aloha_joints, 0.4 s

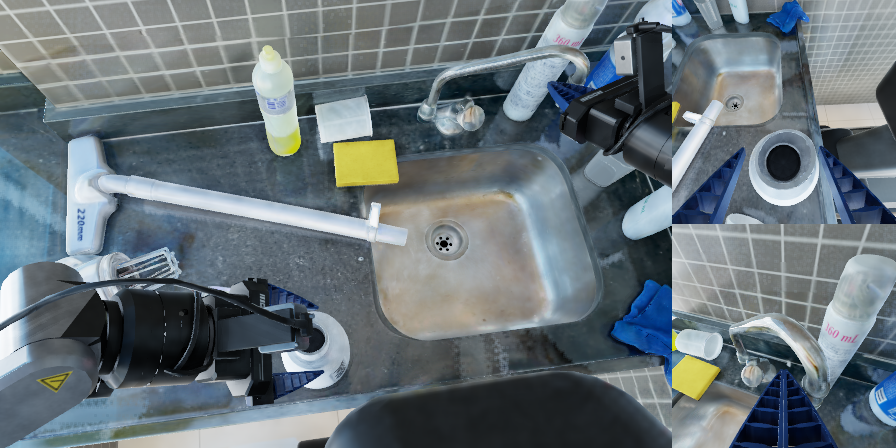R joints -10 -82 -1 -114 112 -36 105, 514 -326 397, 82 27 -50, 32 -95 0, 0. L joints -34 85 -26 -142 -66 -48 -52, 220 55 368, -2 -76 -64, -100 3 -1, 72. Camera 152 32 945, 34 -4 -94, -13 -99 0
[-0.602, 1.487, -0.456, -2.481, -1.143, -0.833, -0.900, 0.72, -0.173, -1.431, -0.017, -1.994, 1.955, -0.626, 1.840, 0.00]

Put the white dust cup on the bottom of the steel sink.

[-0.593, 1.490, -0.452, -2.484, -1.139, -0.826, -0.892, 0.20, -0.196, -1.426, -0.005, -1.983, 1.964, -0.633, 1.847, 0.00]
